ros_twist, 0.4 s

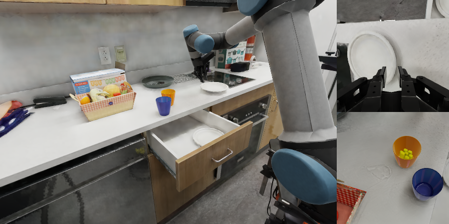R 612 -362 305, -9 -39 -92, 23 89 -40, 22. Camera 148 513 583, 58 -67 -45, -77 -63 -5

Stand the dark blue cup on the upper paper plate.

twist: {linear: {x: 0.000, y: 0.000, z: 0.003}, angular: {x: 0.02, y: 0.00, z: 0.01}}
gripper: {position: 0.022}
